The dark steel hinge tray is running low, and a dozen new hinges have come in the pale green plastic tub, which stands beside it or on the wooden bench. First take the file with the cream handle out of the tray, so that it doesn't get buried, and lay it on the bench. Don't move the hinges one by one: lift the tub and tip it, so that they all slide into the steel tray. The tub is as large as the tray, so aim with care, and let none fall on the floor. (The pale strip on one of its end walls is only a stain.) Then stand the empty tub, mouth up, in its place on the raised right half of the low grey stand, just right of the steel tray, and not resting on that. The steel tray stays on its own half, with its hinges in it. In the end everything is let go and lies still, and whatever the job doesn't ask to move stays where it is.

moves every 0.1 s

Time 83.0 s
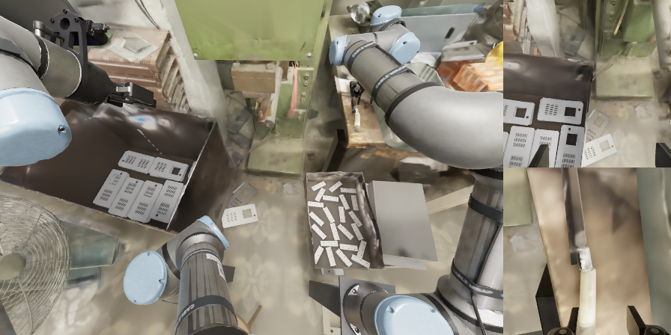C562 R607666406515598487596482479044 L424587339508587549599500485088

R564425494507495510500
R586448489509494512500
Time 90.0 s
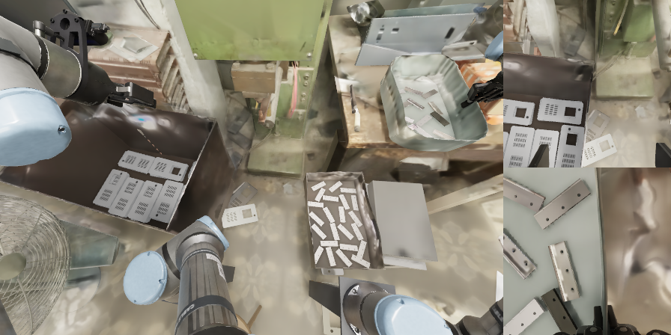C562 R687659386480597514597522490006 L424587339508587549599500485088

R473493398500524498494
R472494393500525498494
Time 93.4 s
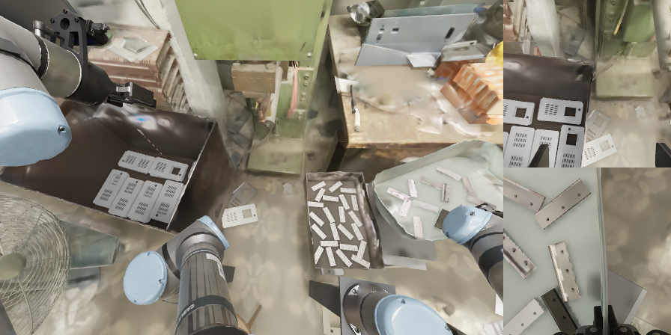C562 R652669276518597516536508407006 L424587339508587549599500485088

R440442497486508466493
R433442500485509464494
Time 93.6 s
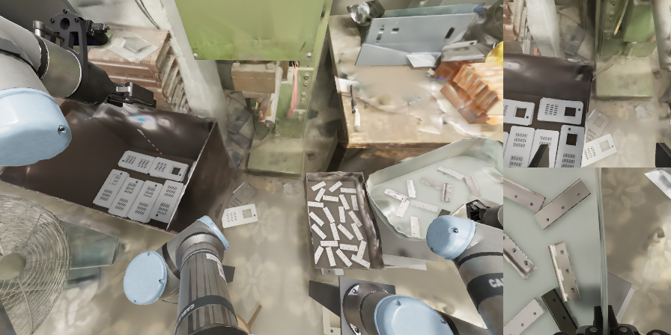C562 R643661275532594507532496405006 L424587339508587549599500485088

R444452501488507469494
R440458506489507467494
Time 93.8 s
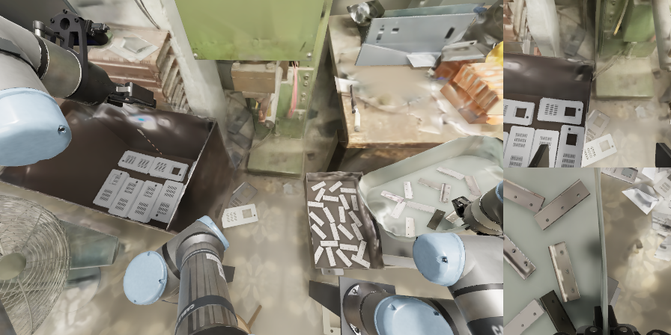C562 R635655275544590500528486405006 L424587339508587549599500485088

R453466507492504473494
R442468512490505470494
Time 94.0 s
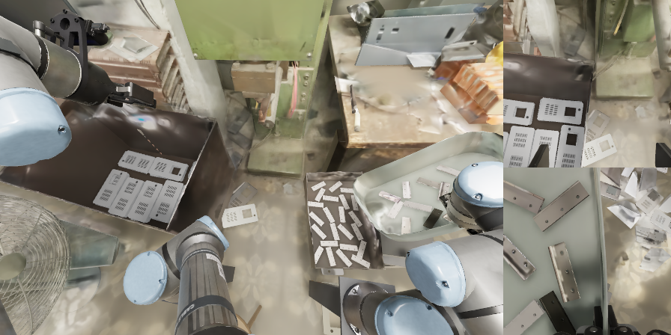C562 R629651276554584495523479405006 L424587339508587549599500485088

R430472517488505466494
R416474523486507462494
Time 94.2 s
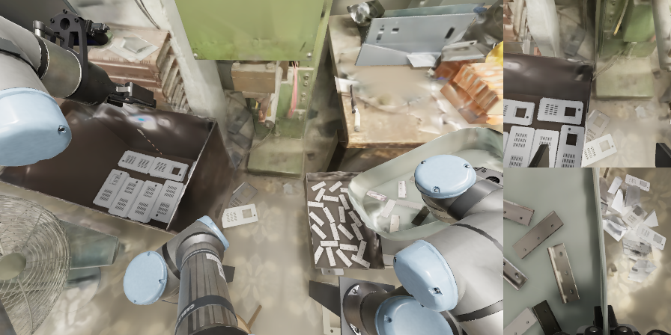C562 R621648278564576490518472406006 L424587339508587549599500485088

R408478527483507458494
R403480528482507456493
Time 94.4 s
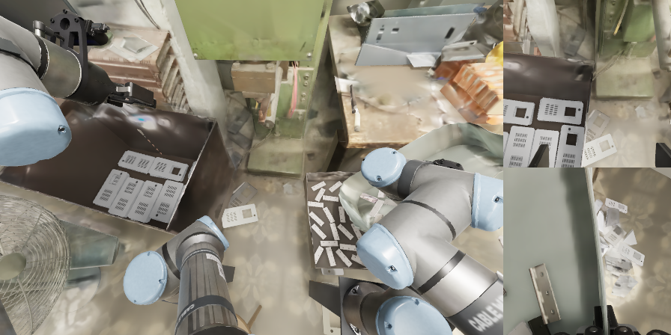C562 R613646280572568484512466407006 L424587339508587549599500485088

R408480525480505455494
R415480522479505454493
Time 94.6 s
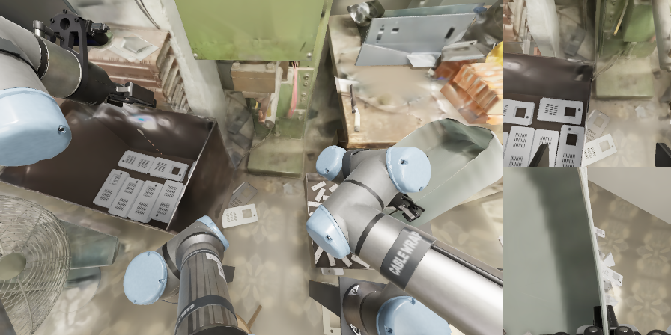C562 R601644284582552477503457410006 L424587339508587549599500485088

R427481518478504456493
R437481515477503458493
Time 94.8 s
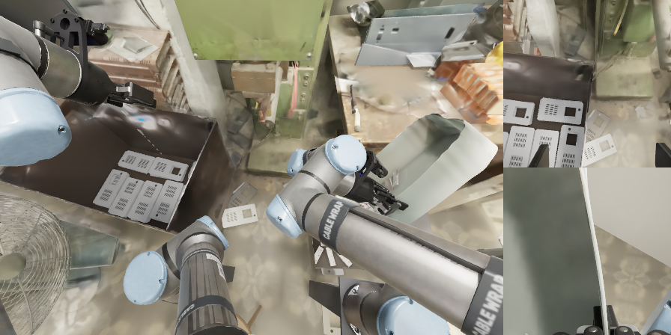C562 R589641287591529471489448415006 L424587339508587549599500485088

R447484514478502462493
R453488514479502465493
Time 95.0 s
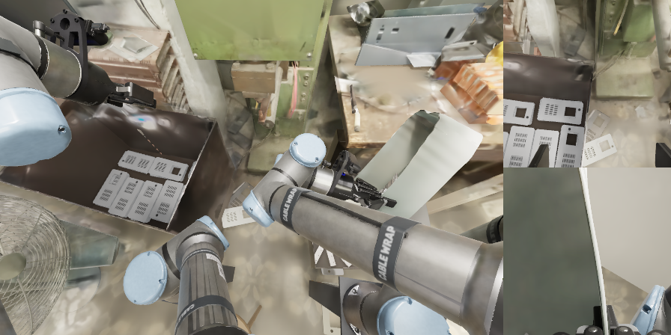C562 R582639288594511468480443420006 L424587339508587549599500485088

R457494516481501469493
R460499518482501471493
